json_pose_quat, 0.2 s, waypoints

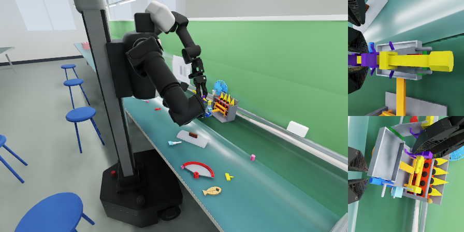R 323 -68 120, 80 25 -54, 36 -93 10, 10. L 406 23 160, 6 -47 -88, 99 13 0, 21. Camera -78 -940 647, 23 83 -51, 96 -27 0
{"right": {"position": [0.323, -0.068, 0.120], "rotation": [0.043, -0.859, -0.183, -0.476], "gripper": 0.010}, "left": {"position": [0.406, 0.023, 0.160], "rotation": [0.182, 0.641, 0.728, -0.162], "gripper": 0.021}}

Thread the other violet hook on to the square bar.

{"right": {"position": [0.323, -0.068, 0.121], "rotation": [0.043, -0.859, -0.183, -0.477], "gripper": 0.011}, "left": {"position": [0.405, 0.027, 0.160], "rotation": [0.182, 0.640, 0.728, -0.163], "gripper": 0.018}}
